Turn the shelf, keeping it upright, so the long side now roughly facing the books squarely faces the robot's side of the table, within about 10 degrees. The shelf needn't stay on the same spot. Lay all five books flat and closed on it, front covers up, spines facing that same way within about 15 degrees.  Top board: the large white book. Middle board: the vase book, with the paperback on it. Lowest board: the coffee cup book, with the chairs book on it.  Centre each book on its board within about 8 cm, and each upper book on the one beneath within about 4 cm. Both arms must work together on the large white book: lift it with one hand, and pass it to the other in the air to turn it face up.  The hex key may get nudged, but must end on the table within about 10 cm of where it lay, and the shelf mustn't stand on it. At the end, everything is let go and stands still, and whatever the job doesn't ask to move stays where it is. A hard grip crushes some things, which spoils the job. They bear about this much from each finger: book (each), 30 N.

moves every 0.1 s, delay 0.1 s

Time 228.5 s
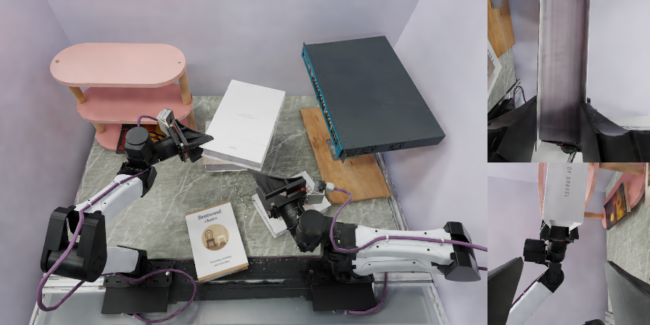C558 R514668340460502592511599503085 L483669371587501549500400501039

R494504502497508512500
R496504502498507509500
R500501501498505507500
R503501501499504504500
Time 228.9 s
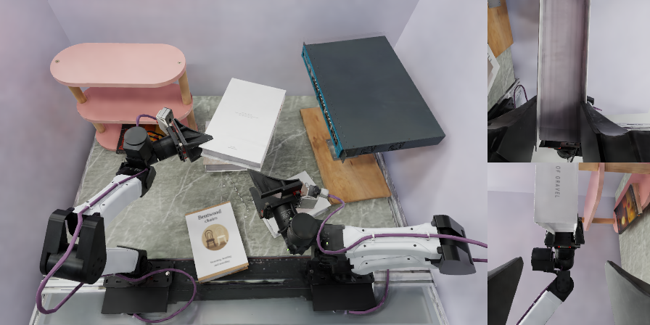C558 R511669341465500594502600500085 L482668371588500548500400500039

R505500501499503503500
R504502500
R503503499 L500502502
R502503499 L500502502
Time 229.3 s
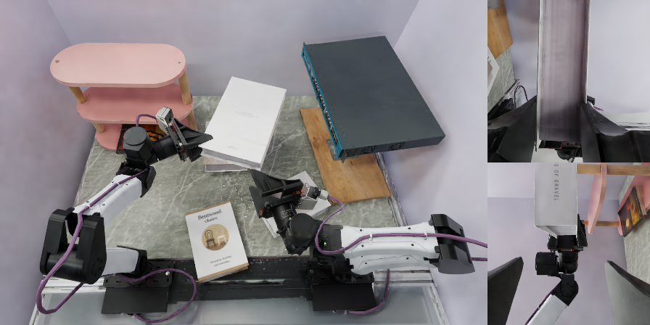C558 R512668341468500595499600500085 L482668371588499548500400499039

R502504499 L500502502
R501504500 L500502501
R501503500 L500503501
R500502500 L500502501
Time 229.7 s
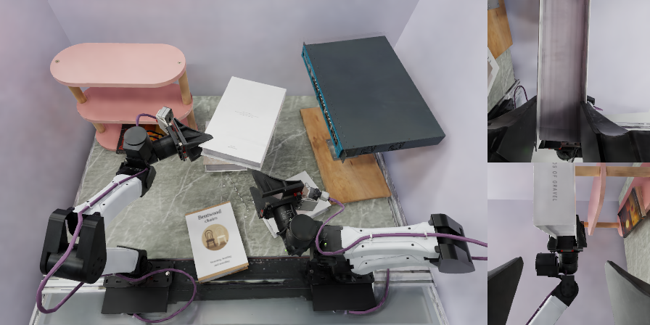C558 R512669341469500595498600500085 L482668371588499548500400499039

L500502501
R499502500
R499502500
R499502500
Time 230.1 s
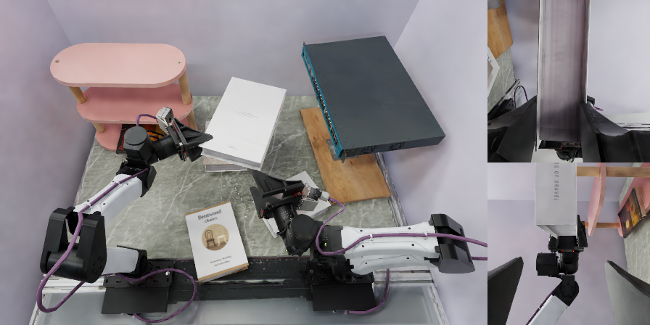C558 R512669341469500595498600500085 L483668371588499548500400499039

R499502500
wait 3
R502500508501499498500
R505500516
R506496523
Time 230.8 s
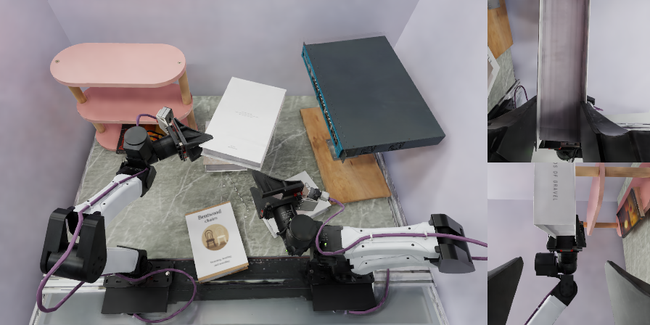C558 R513669342469500595499600499085 L483668371588499548500400499039

R507491526502497500500
R500489522502496501500
R495487518503494502500
R489488516503494501500
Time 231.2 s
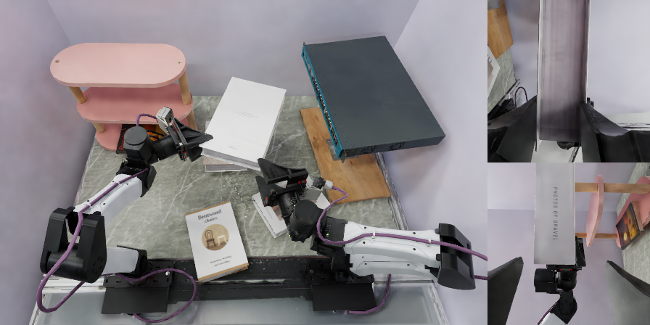C558 R516669351471500596499600499085 L483668371588499548500400499039

R487486516503495502500
R487483516504496503500
R487479514504497504500
R490477512505497505500
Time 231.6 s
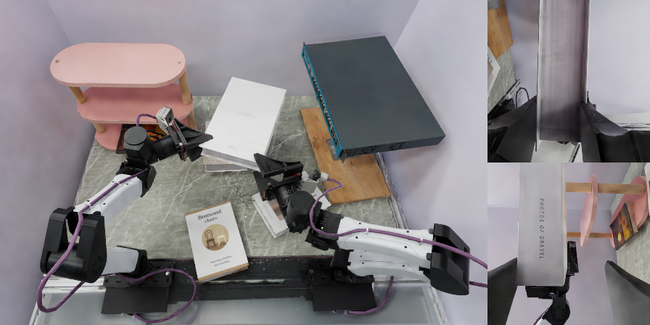C558 R514672356468503595503600498085 L483668371588499548500400499039

R493474510505498506500
R494477510504498505500
R493479510504499504500
R493480510504499503500
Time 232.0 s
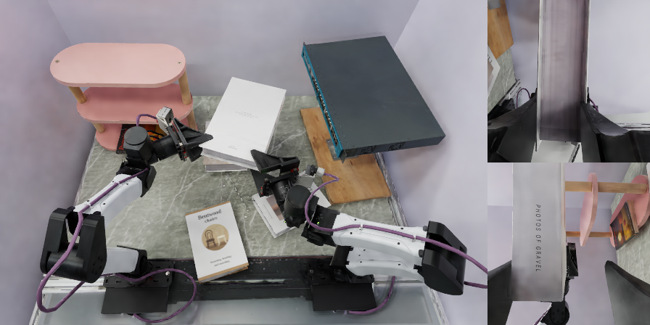C558 R512672359467503594503600498085 L482668371588500548500400499039

R494481509504499503500
R496480506504499504500
R497478504504499504500
R497478503504499504500
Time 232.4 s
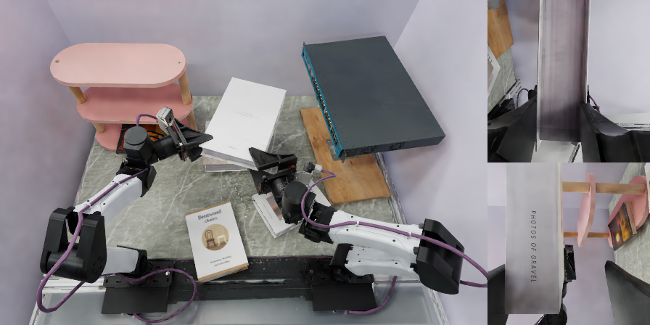C558 R511673360467504594504600497085 L482668371588500548500400499039

R498478503504500504500
R498479503504500504500
R499482503504500503500
R500488502503500502500
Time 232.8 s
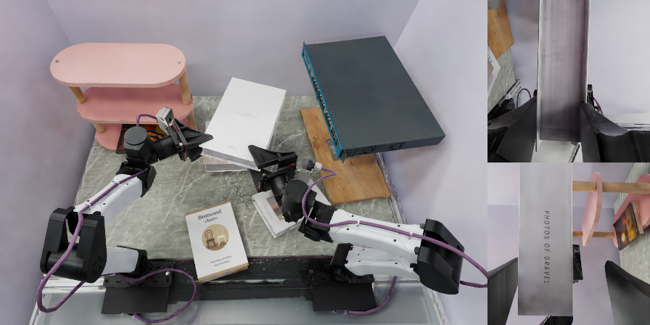C558 R511669361466502594502600499085 L482668371588500548500400499039

R500494501
R499498500
hold
hold
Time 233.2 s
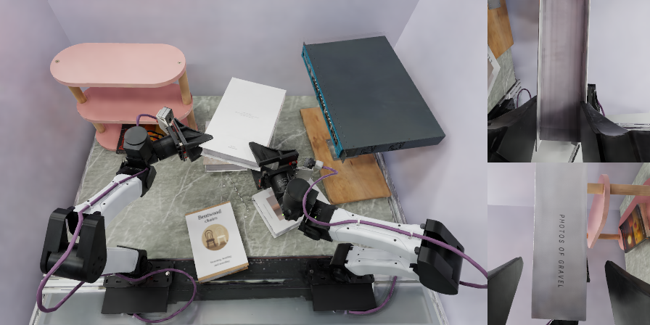C558 R511667362467499594501600501085 L482668371588500548500400499039

hold
hold
R500500499500500501492
R500500499500500501492
R500500499500500501484
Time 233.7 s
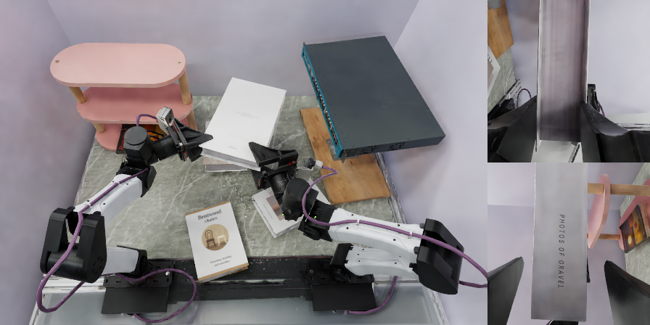C558 R511667362467499594500600501080 L482668371588500548500400499039

R501501500500500500484
R501501500499500500484
R500501500499500500484
R500501499499500500484
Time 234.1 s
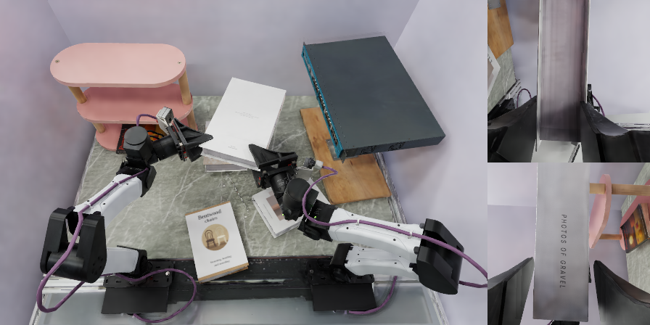C558 R511667362467499594500600501059 L482668371588500548500400499039

R500501500499500500484
R500501500499500500484
R501501500500500500484
R500499500500500501484
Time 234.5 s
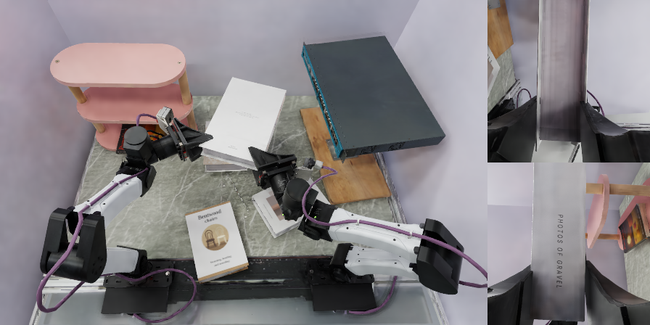C558 R511667362467500594501600501040 L483668371588500548500400499038

R500498500500500501484
R500498500500500501484
R500498500500500501492
R500498500500500501492
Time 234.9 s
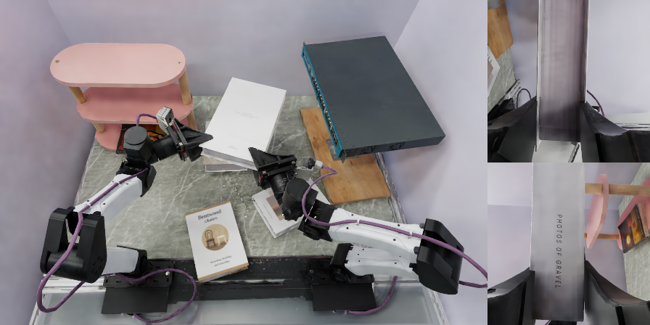C558 R511668362467500594501600501038 L483668371588500548500400499038

R500498500500500501492
hold
L500501499500500500538
L500501499500500500538
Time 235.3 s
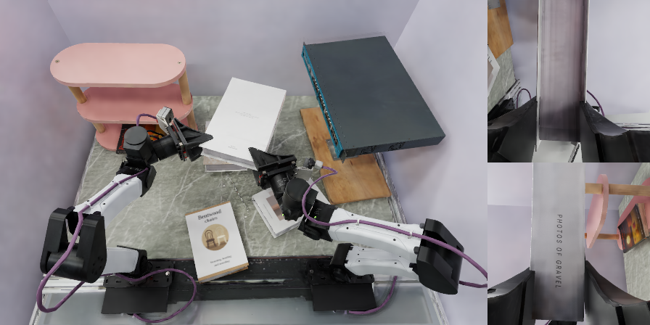C558 R511668362467500594501600500038 L483668371588500548500400499041

R500498500 L500501499499500500530
R500497500
R500497500
R500497500
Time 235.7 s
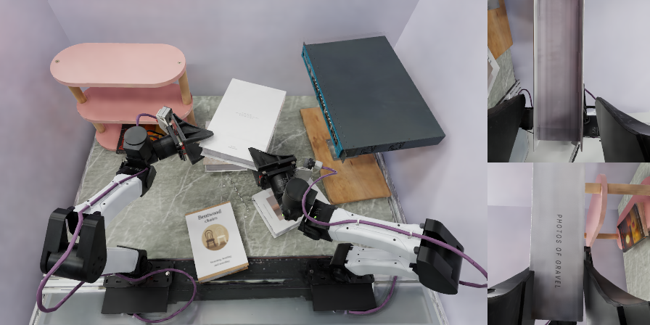C558 R511668362467501594501600500038 L483668371588499548500400498075

R500497500
R500497500
R500497500
R500497499 L487502492
R500497500 L474502485
R500497500 L472502484
R501498500 L470504478
L471507475498504500500
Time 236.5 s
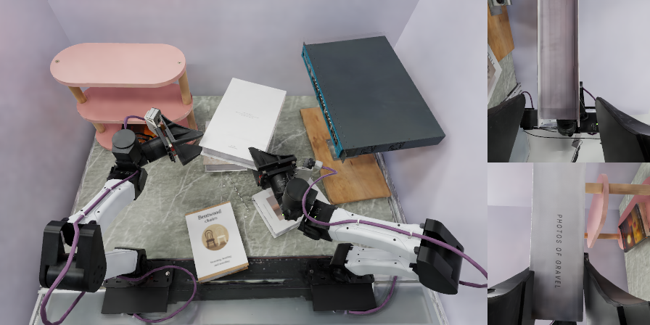C558 R511667362467500594500600500038 L475666370586498552500400497075

L476510477496504501500
L472509476496504500500
L471508474496505500500
L476510476496505500500
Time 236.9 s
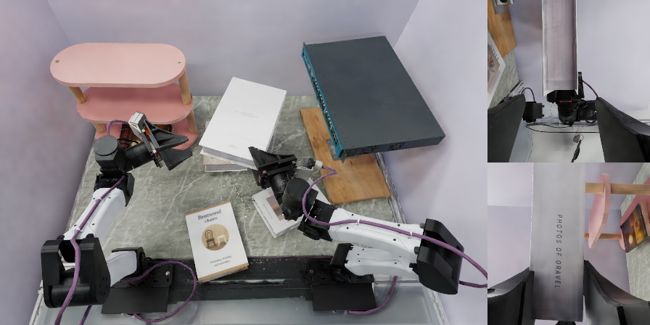C558 R511667362467500594500600500038 L465666364585498552500400495075

R501501500508500478490 L494508485496497499500
R501501500515501457490 L517505491496492498500
R500500500521501439490 L529504496496486498509
R500501500523502429490 L527503505496479497509
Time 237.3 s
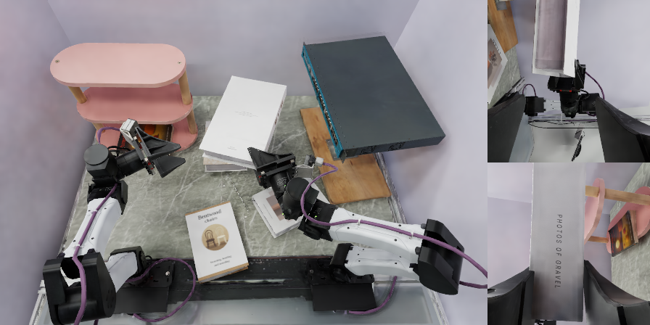C558 R511666362467498594518598508038 L464666359585497553501400494076

R501506500517502443490 L513506513494480498506
R503512500516503444490 L508511518493478498500
R504517502514503446490 L506513520492478498500
R503516502514504447490 L508512517493479498500
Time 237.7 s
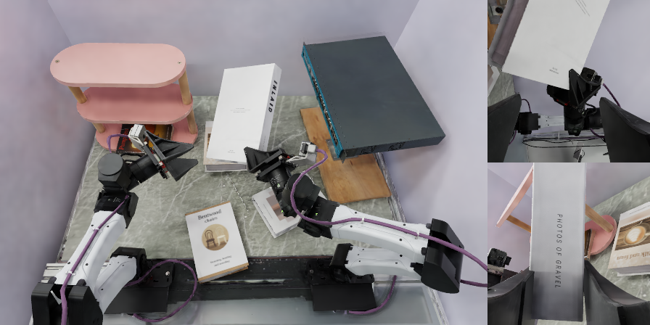C558 R510664361466496594563573526038 L471663358577495564500400493083

R501513502510503458490 L506510512495484499500
R501513502508503463490 L501509514496484499500
R502512502507503467490 L500511513495485499500
R502511501508503467490 L503510510496487500500
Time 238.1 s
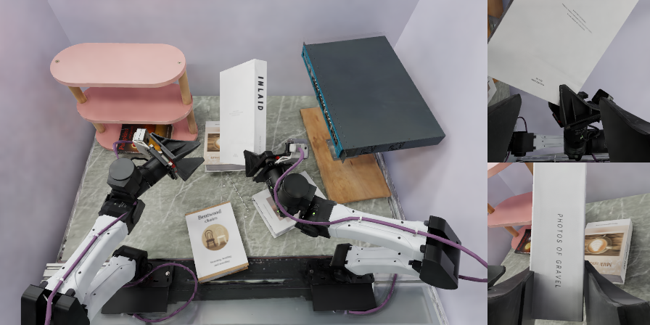C558 R510665362466497594585542533038 L475663360568495573499400495083

R501511501508502468490 L504509508496487500500
R501510501508502468490 L503508508497487500500
R501508501507502472490 L502507508497488500500
R501506501512503458490 L499507508498490500500
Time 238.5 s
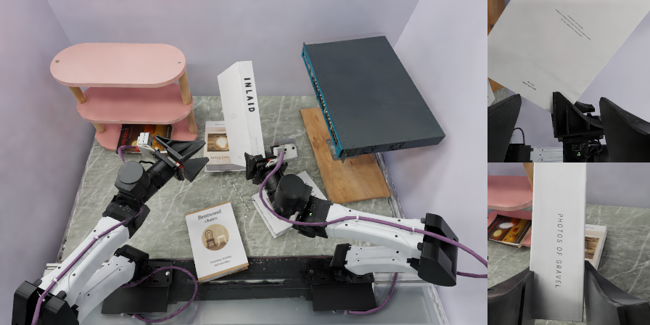C558 R511666362465498594593514535038 L478664360562496578499400496083

R501506501517503444490 L496507508498492500500
R501506501522504431490 L496506506499495500500
R502505502524504425490 L498506504499497500500
R504502502526504423490 L499506502
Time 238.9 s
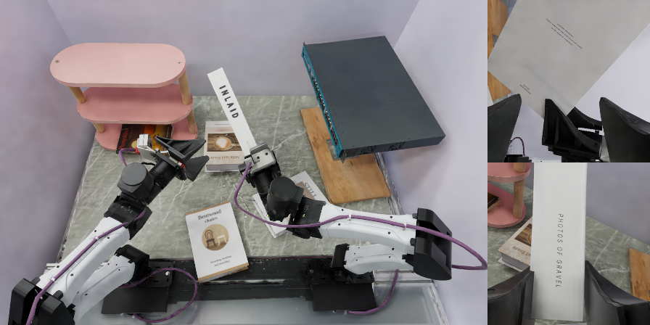C558 R510667361465499594587464533038 L478664361557497582499400497083

R504499502527504422490 L500506502
R504497502528504422490 L500506501
R503498501528504421490 L501504501
R504502501520504442490
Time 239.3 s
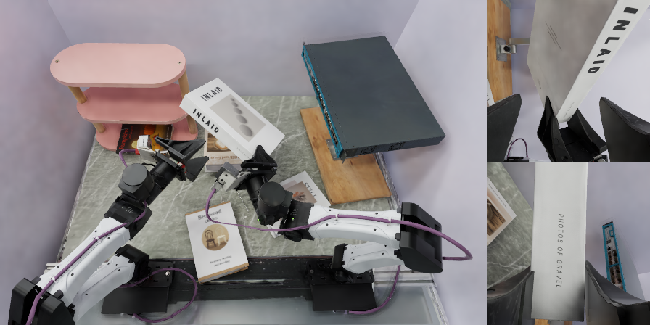C558 R510666362465499594540409514038 L477665362556498583499400498083

R504506499512503462490
R503507499506502480490
R502509499503501489490
R501511499501501493490
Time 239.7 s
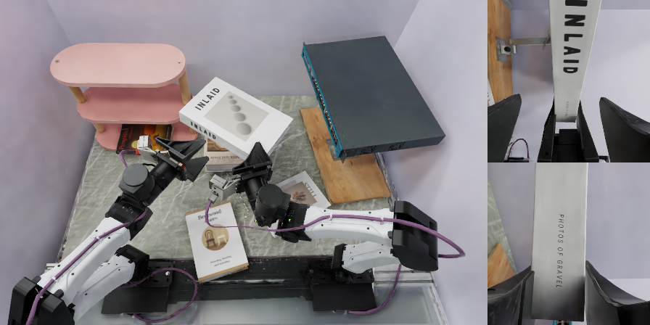C558 R511664362466498594505400499038 L477666362556498583499400498083

R501513499499501494490
R500512499499501496490
R500509499
R500507500
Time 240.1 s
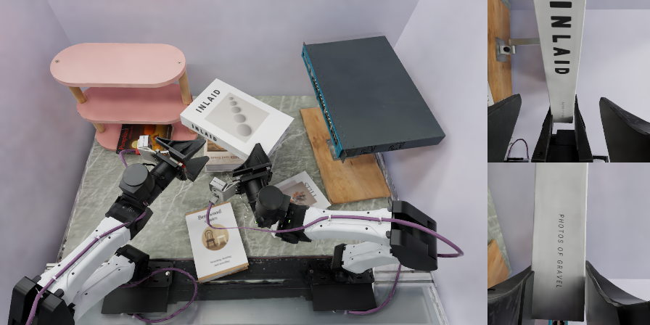C558 R511666362467498594500400498038 L477665362556497583499400497083

R500503500
hold
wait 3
L507498504501500499500
L514496508502500498500
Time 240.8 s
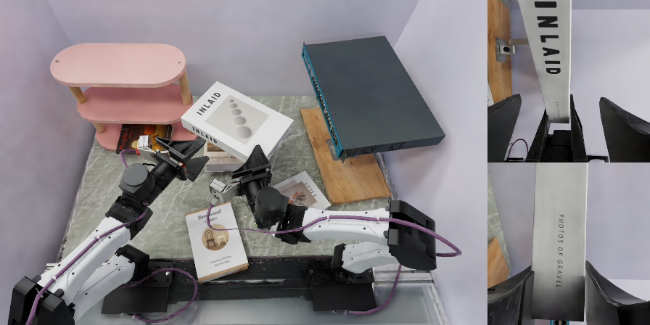C558 R511667362467499595498400499038 L478665362556497583499400498083

L518496513
L518493516503499498500
L513486517505497497500
L511480517506497496500
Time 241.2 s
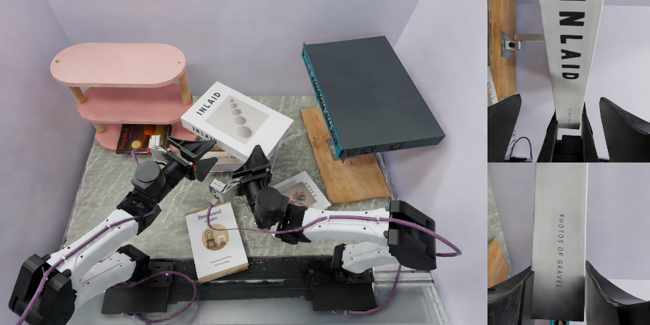C558 R511667362467499595498400499038 L484671365558501581500400501083

L509476518507497496500
L508476518506498497500
L507478518505498497500
L507480515505498497500
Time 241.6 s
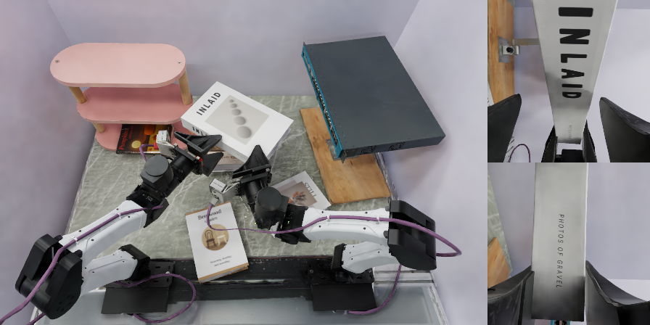C558 R511667362467499595499400499038 L488670370557500582500400500083

L506482513504498498500
L505484511504499498500
L504484511503499498500
L504486510503499499500
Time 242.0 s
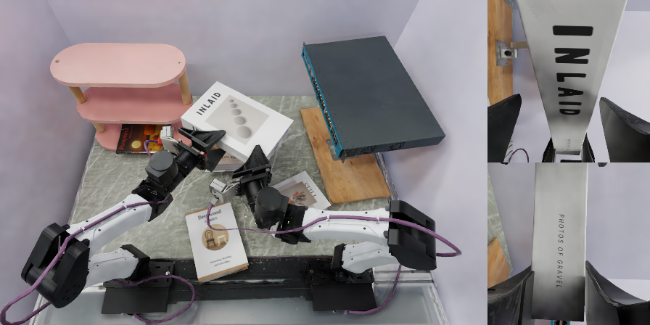C558 R511667362467499595499400499038 L490670373557500582500400500083

L504488510
L503487509
L502486507503499499500
L501485505503499499500
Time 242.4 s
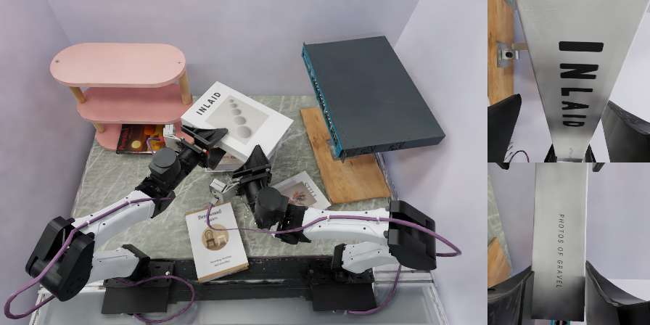C558 R511667362467499595499400499038 L491671375557501582500400501083

L500483504504499498500
L500485503503499499500
L499486503503499499500
L499486503503499499500
